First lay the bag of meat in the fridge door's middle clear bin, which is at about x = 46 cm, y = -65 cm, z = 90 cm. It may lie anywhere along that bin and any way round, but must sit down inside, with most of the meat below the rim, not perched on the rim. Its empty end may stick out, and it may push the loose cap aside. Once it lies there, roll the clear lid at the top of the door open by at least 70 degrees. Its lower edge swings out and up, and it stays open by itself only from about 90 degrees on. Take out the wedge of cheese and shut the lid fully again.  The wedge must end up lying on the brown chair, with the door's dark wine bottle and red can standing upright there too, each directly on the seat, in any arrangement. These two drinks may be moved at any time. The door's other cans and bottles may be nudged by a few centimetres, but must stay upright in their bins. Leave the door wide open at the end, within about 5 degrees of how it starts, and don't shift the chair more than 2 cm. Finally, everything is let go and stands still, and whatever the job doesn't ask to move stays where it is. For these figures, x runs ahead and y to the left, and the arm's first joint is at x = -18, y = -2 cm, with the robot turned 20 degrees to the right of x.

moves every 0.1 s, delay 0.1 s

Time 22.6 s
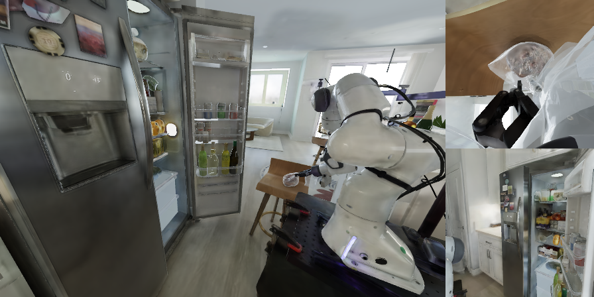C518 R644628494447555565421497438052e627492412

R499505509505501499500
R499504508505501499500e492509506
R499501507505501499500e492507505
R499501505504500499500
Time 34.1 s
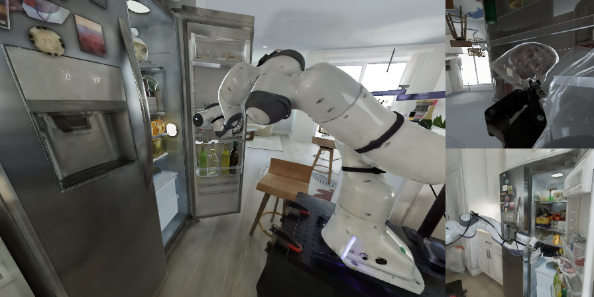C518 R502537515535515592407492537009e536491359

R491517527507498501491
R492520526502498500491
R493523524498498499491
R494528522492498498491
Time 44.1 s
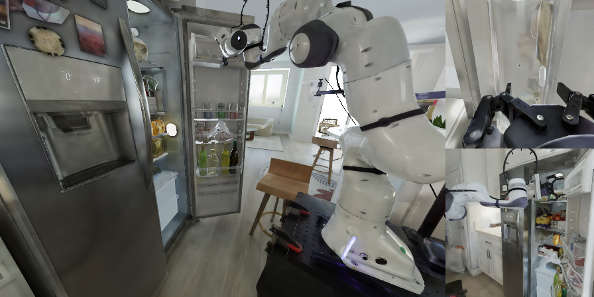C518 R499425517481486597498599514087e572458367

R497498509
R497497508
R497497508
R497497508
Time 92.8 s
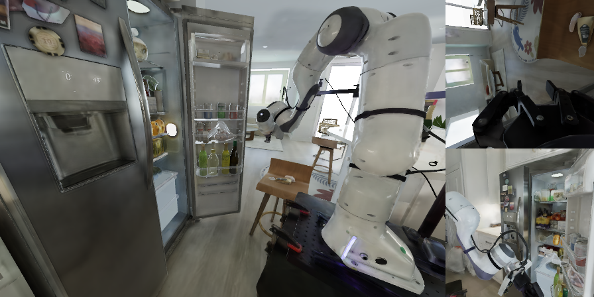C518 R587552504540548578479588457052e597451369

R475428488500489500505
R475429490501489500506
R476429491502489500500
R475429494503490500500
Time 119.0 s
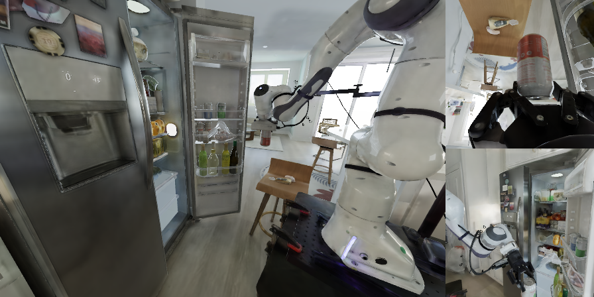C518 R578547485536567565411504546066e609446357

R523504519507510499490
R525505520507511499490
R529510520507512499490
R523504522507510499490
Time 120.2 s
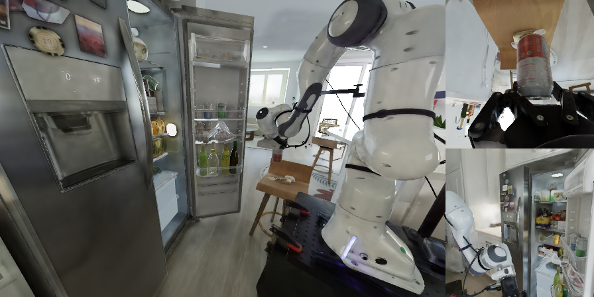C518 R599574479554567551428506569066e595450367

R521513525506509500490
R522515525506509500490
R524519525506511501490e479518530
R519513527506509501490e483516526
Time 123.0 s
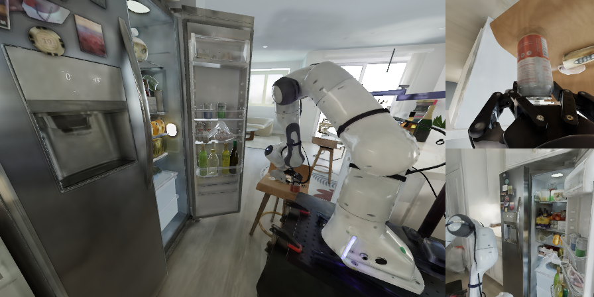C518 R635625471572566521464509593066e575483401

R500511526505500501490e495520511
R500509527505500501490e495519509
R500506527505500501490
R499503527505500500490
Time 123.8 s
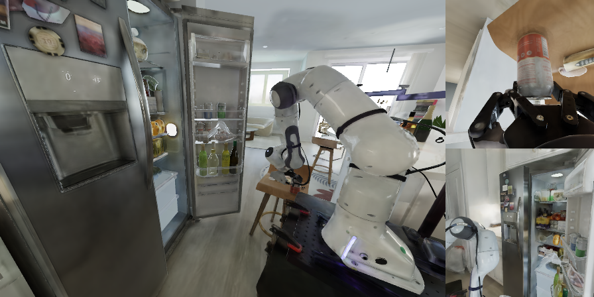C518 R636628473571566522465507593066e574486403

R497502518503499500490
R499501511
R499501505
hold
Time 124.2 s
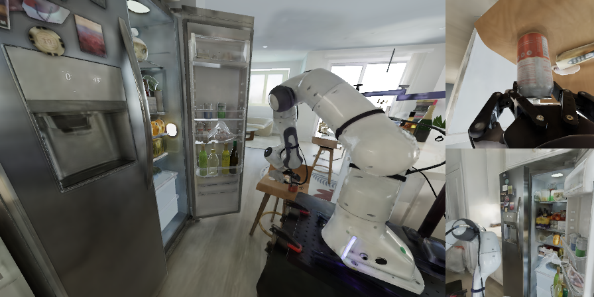C518 R636628478571566524464505593066e573488404

R500501498
R500501497
R500501497
R500501497500501501522
R500501497500501501522
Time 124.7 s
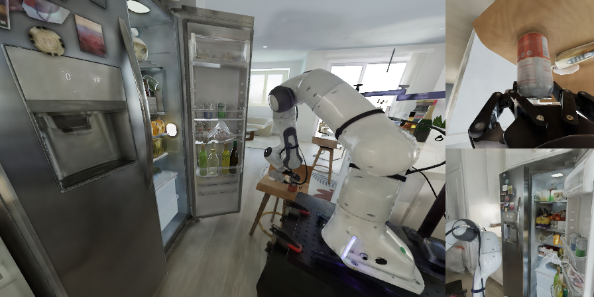C518 R636628478571565525464505593066e573489404

R500501497500501501522
R500501497499500501515
R499501497499500501506
R499500497
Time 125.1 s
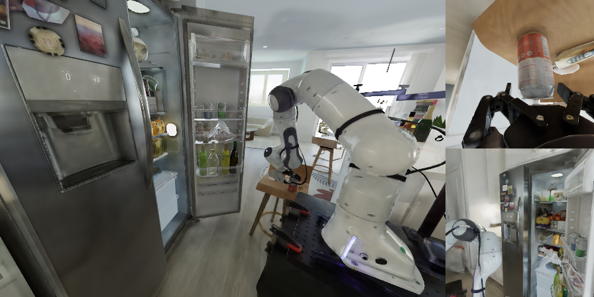C518 R636628478571566524465504593088e573489404

R499500498
R499499498
R500499498
R500498498
R500498499
R500498499
R491488496
R482479493
R473470491
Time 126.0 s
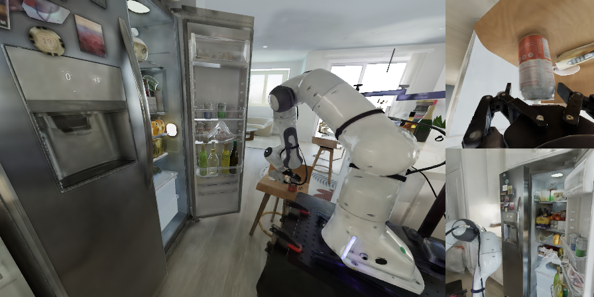C518 R634628477570567524464504593088e573487403

R469463489499499499500
R459458494499493498500
R452457499499488499500
R452459503499485499494
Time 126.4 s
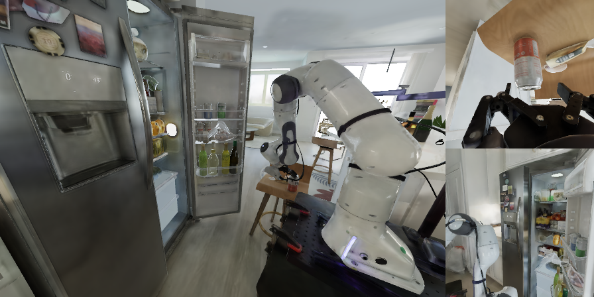C518 R622619477568568528459503591088e573479397

R456462506499484498494
R462464507499483498500
R476473505499488497500
R476473506499488497500
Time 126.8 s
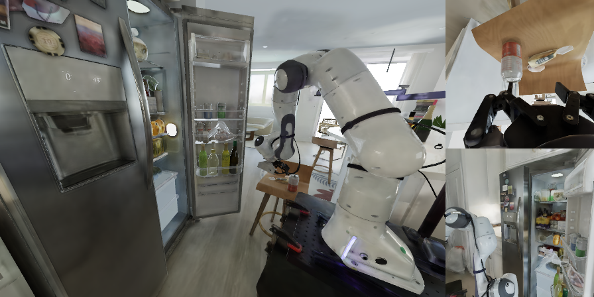C518 R608611480562570537446503584082e573472390

R473473508499486497500
R467470511500484498500
R474475508500487498500
R472475507500487499494
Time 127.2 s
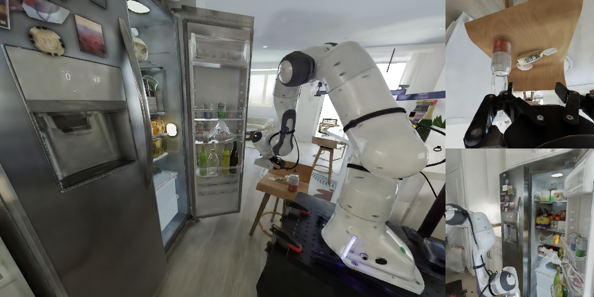C518 R600604483557570544436504577082e574468387

R469475508500486499494
R463473510500484499495
R471478507500487499500
R470477508500487499500
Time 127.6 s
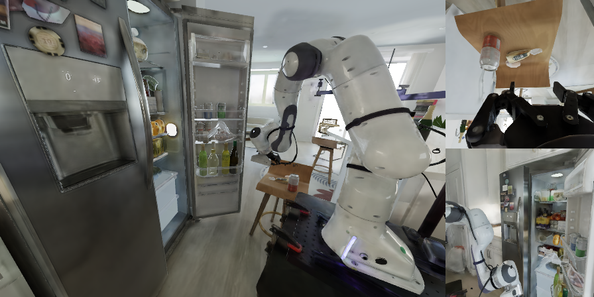C518 R590598486550570550427504568076e576464383

R468477510500485500500
R463474512500483500500
R471478510500487499500
R469477512500487499494
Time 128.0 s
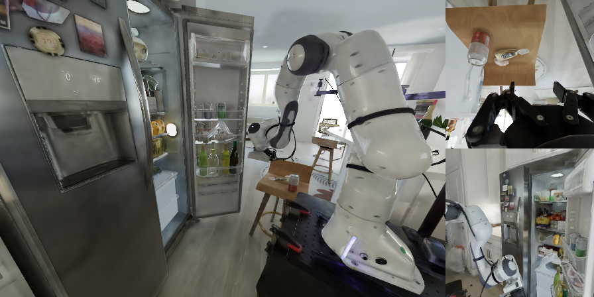C518 R581593488542572555419504558076e578462380

R465476514500485499494
R460473516501483499495
R469478514501487499500
R468478514501487499500
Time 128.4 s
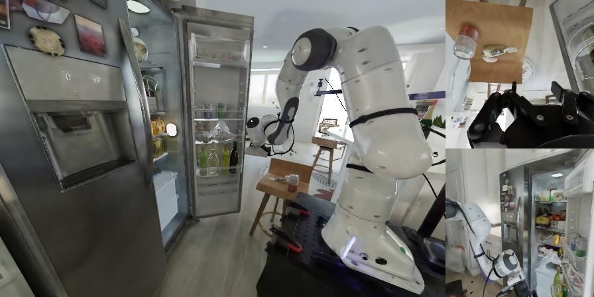C518 R571587490534573559412503547070e580459378

R466477515501486499500
R460475516501484499500
R469479514501487499500
R468479514501487499494
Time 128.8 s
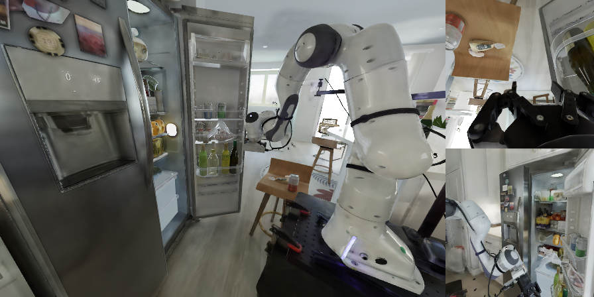C518 R563582493526574562407503536070e581458377

R466479515500486499494
R461476516500485500495
R470482514500489500500
R469481514500488500500
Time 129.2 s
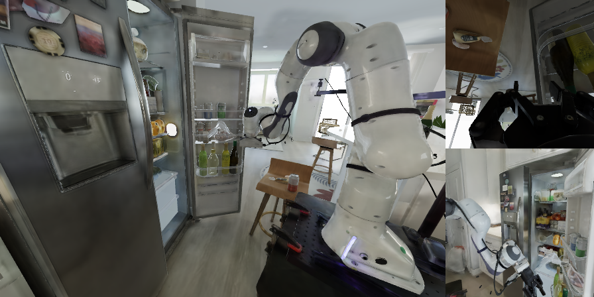C518 R553575496517574565403502523064e582458376

R466481514500487500500
R463480515500486500500
R470483513500489499500
R473486512500490499494
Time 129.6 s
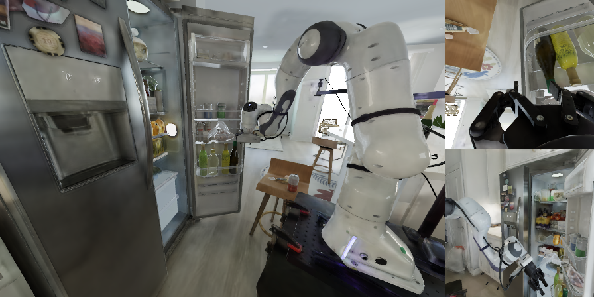C518 R542568499506574567400501509064e582458377

R476489511500491499494
R478490511500492499495
R481492510500493499500
R483494509500494499500
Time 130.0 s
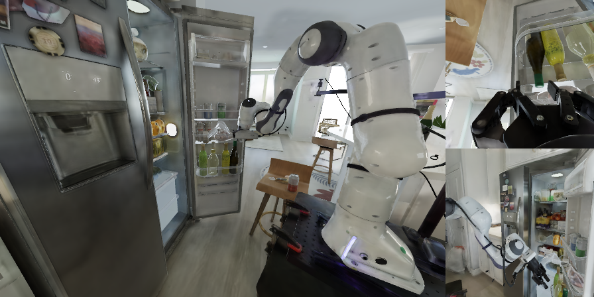C518 R536564501501575567400501501057e583458377

R485496508500495500500
R487498507500496500500
R488498507500496499500
R488499507500496499500
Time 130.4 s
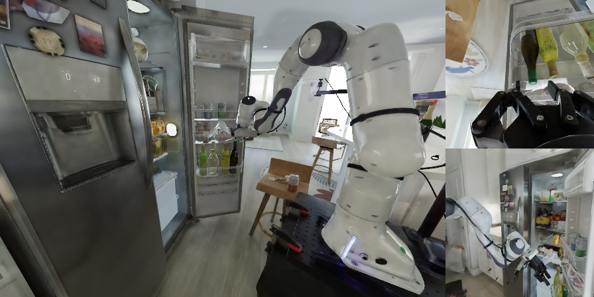C518 R533562502498575566400500497057e583458377

R488499507500496499500
R490500506
R493502506
R495504505
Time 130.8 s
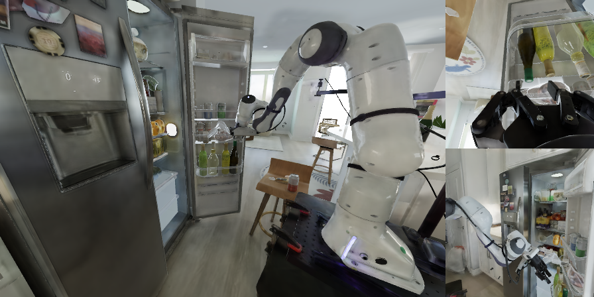C518 R531561503496575566400500493057e583458378

R496504505
R496504505
R496504504
R496505504
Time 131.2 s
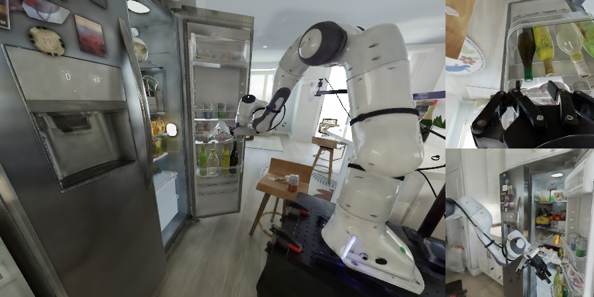C518 R530561503495575566400500493057e583458378

R497505504
R497505504
R498503503
R499501502
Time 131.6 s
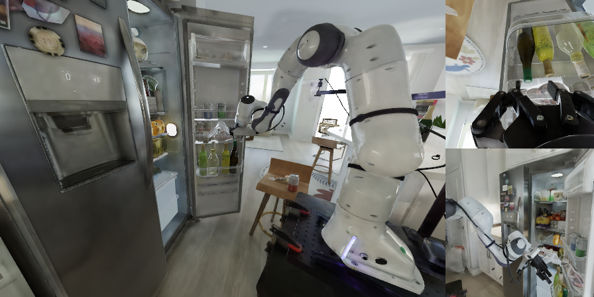C518 R530562504496575566400501493057e582459379

hold
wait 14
R500509510
R500518522
R500518522
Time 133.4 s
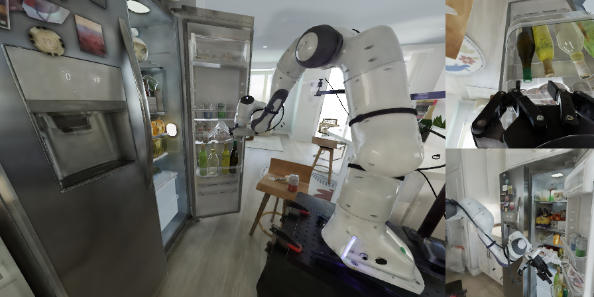C518 R530563505496575566400501493057e581460380

R497525531
R494529536
R492525531
R491526532
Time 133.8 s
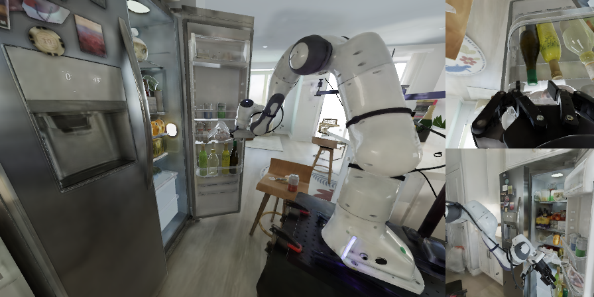C518 R532568512497575566400502494057e579464385

R490525530
R490522528
R491521526
R491519523
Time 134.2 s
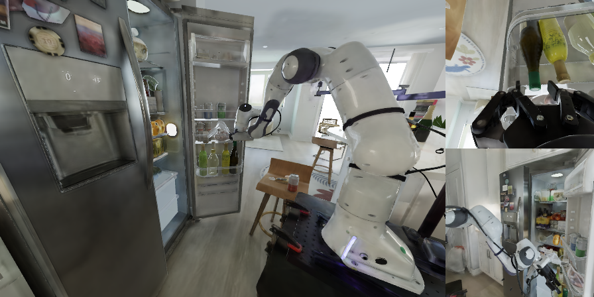C518 R531574518497575566400502494057e577470391

R492518520
R492514516
R493513514
R493512513
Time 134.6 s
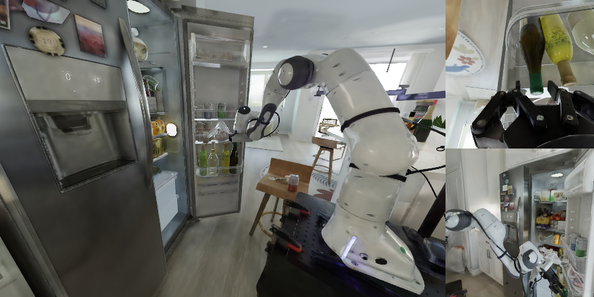C518 R530577522497575566400502494057e576473394

R493512512
R493513513
R493514513
R494512511
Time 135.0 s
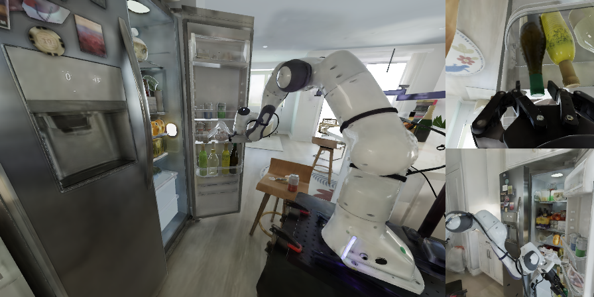C518 R530578524497575566400502494057e575475395

R494511509
R494508507
R494507506
R494507505
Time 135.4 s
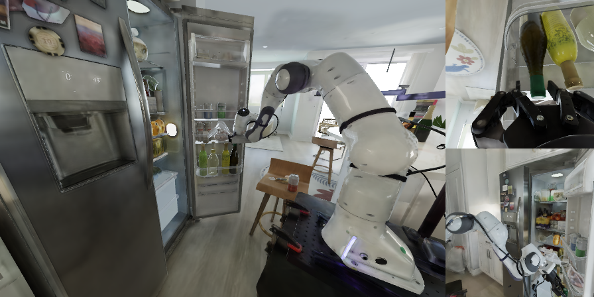C518 R530579525497575566400502493057e575477396

R495507505
R496507504
R497505503500500501460
R498502502500500501460
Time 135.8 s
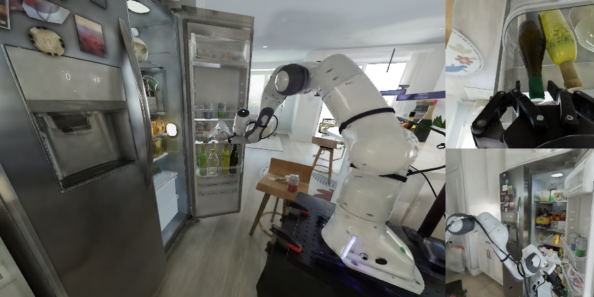C518 R529581526496575566400501493054e575478397

R499500501500500501460
R500499500500500500460
R501499499500500500466
R501499499500500500473
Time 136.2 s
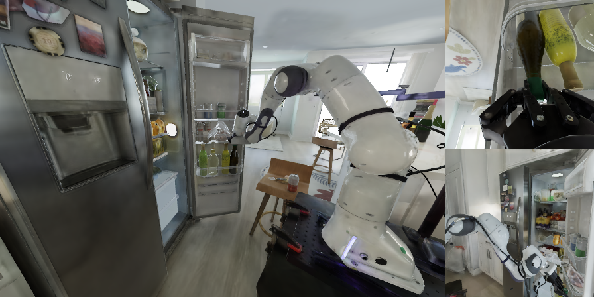C518 R528581526495575566400500492028e575479398

R501499499500501500473
R501499499500501500473
R501499499
R501499499
R501499499
R501499499
R501499499
R501499499
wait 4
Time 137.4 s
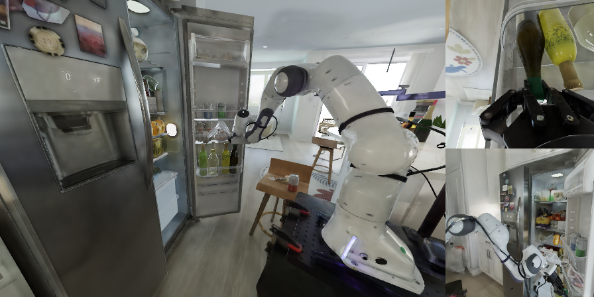C518 R528581526495575566400500493028e575479398

hold
hold
hold
hold
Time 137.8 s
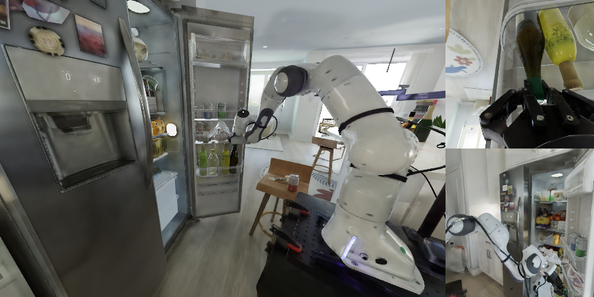C518 R528581526495575566400500493028e575478398

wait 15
R502490498
R502480496502499500490
R502467494503499500490
R500453492505499501490
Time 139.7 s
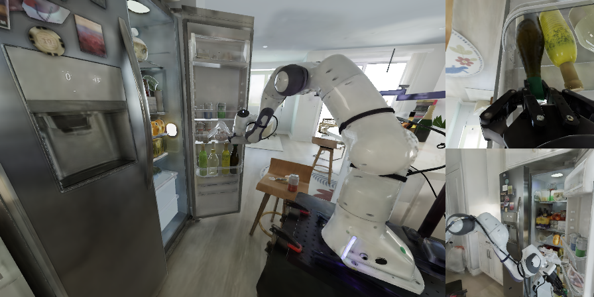C518 R529581525497575566400501494027e575477397

R499440492506499502490
R498429492507499503490
R497423494507499503490
R496421496506499503490
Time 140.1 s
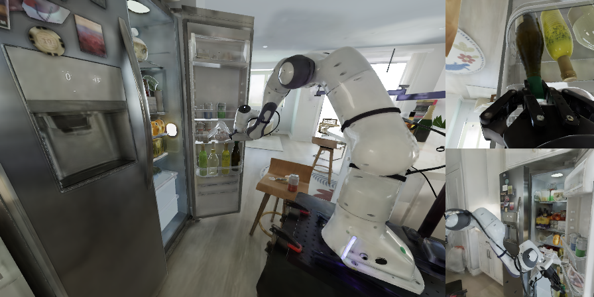C518 R531570521497574568400502494027e577470391

R501427495504499503490
R506434494503498503490
R518447490500498503490
R528458488499499502490
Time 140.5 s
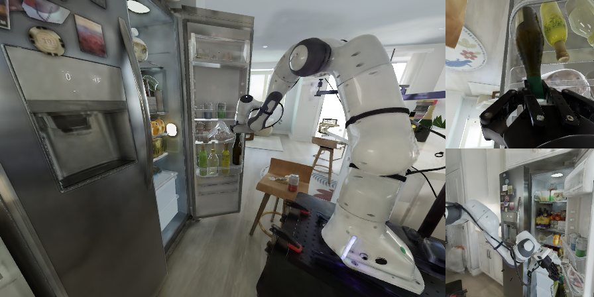C518 R534556518498573568400502494027e583462385

R536468487499502502490
R539473488499505502490
R525474493501504503490
R523478496502507504490
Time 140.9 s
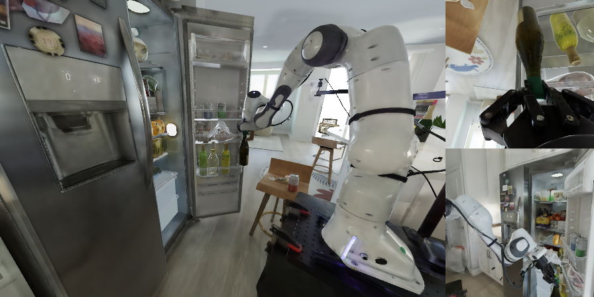C518 R548556512503577564400504500027e589457380

R524481499504511504490
R522481502505512504490
R525483503506515503490
R528484503507517503490
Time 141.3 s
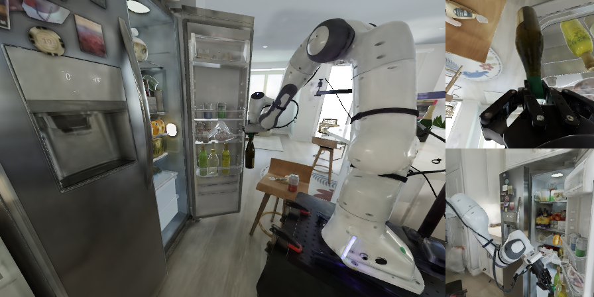C518 R558560508511578561401504512027e591456378

R524483505507516503490
R526484505507517503490
R528485505507518503490
R525484507508517503490
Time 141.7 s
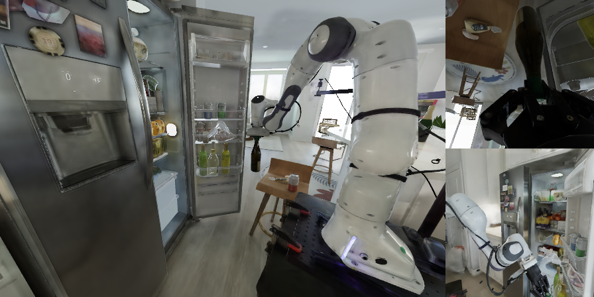C518 R567565505521578559404505528027e591455377

R527485507508517502490
R529487507508518502490
R525486508507516502490
R526488509507515502490
